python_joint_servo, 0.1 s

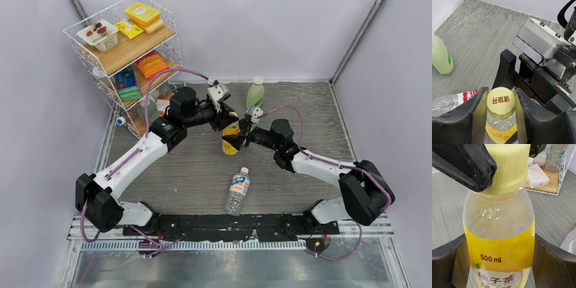R joints 34 80 38 39 -29 -1, 295 1 226, 44 90 -3, 90 -44 -1, 57. L joints -36 77 69 -5 29 6, 293 -8 332, 40 -90 -18, -91 -41 1, 28. Camera -180 43 959, 50 1 -87, 0 -100 -1
right.servo_j([0.596, 1.394, 0.666, 0.685, -0.505, -0.011])
right.gripper.move(0.057)
left.servo_j([-0.635, 1.339, 1.208, -0.080, 0.508, 0.097])
left.gripper.move(0.028)

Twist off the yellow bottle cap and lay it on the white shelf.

right.servo_j([0.739, 1.323, 0.632, 0.683, -0.015, 0.011])
right.gripper.move(0.017)
left.servo_j([-0.766, 1.271, 1.166, -0.039, 0.047, -0.002])
left.gripper.move(0.000)
